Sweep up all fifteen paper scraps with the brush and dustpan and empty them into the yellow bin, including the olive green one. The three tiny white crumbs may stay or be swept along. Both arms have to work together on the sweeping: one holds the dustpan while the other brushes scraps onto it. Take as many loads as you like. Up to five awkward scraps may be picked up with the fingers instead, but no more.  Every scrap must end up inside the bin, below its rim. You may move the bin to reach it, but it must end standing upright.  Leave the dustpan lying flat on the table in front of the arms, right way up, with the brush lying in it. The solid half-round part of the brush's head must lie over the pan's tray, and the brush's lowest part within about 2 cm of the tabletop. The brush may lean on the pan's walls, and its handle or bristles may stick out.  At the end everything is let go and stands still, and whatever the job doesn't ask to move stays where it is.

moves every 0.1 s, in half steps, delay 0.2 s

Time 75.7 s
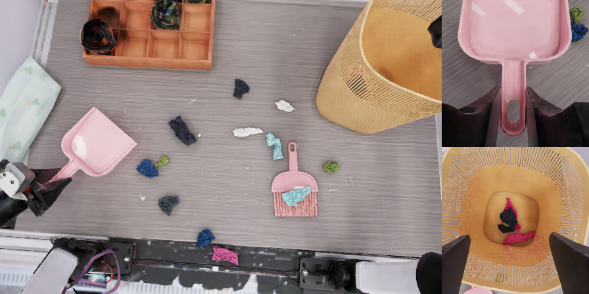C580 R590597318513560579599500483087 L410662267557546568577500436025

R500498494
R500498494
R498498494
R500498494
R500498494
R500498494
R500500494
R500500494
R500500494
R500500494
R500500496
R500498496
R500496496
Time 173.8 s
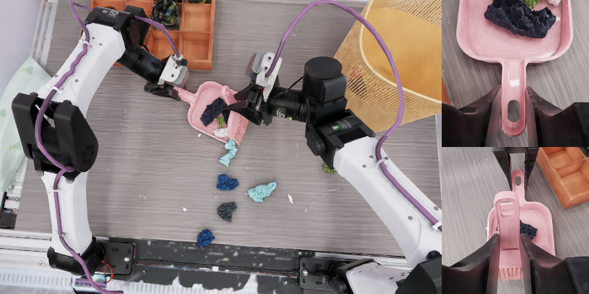C580 R503644306410531531534506594022 L474677319573561471463500407025

R577456476510524499490 L500496498
R588470472508528497490 L500496498
R588478474506530498490 L502496498
R584488474504528498490 L502496498
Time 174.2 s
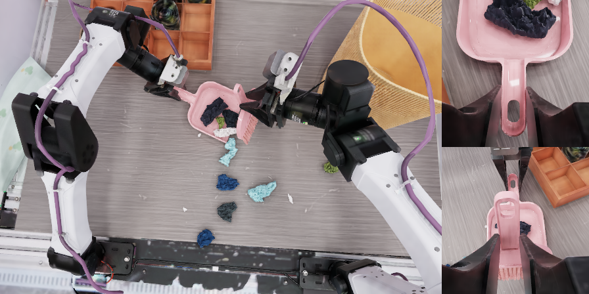C580 R512637302413529539541502591022 L474677319573561471463500407025

R586490474502530498490 L500496498
R588490474502530498490 L500496498
R586490472502528496490 L500496498
R586490470502528496490 L502496500
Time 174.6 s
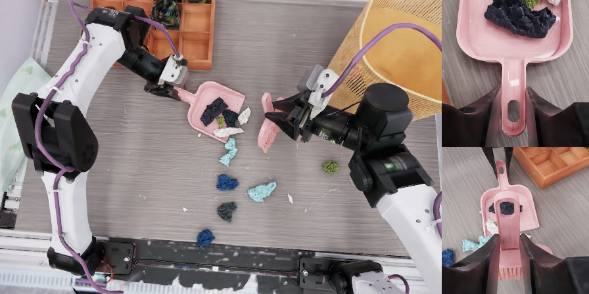C580 R525636297418530550552502585022 L474677319573561471463499407025

R586492470502528496490
R584498468502526496490
R584500466500526496490 L500496502
R584500464500524494490 L500496502
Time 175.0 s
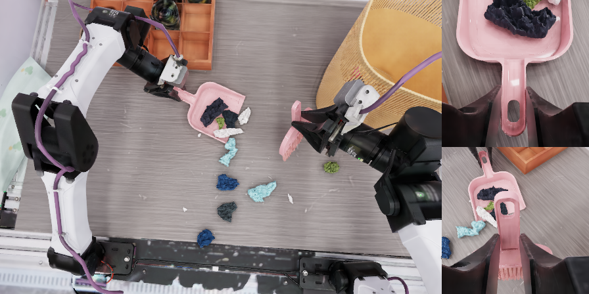C580 R539635292427530561564502577022 L474677319573561470463499407025

R578500464502520494490 L500496502
R579500462502520494490 L500496502
R577504458500518494490 L502496502
R575504458500518496490 L500498502
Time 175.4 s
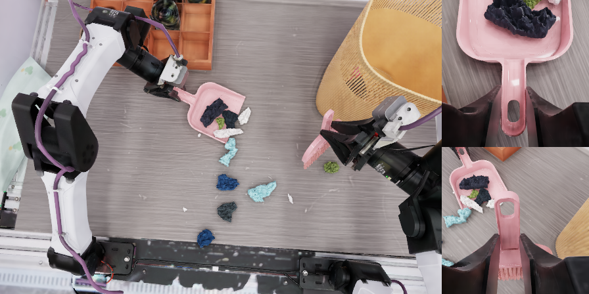C580 R553634287437531571575501566022 L474677319573561470463498407025

R573506459500516496490 L502496502
R571506457500514496490 L500498504
R565506459498512496490 L500498502
R542506469500506496490 L500496504
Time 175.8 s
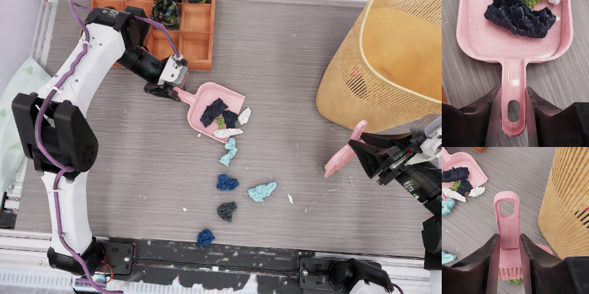C580 R567633282447531579583501555022 L474677319573561470463498407025

R530500474502504496490 L502498502
R525492480504502494490
R529488482504504494490
R529488484504504494490
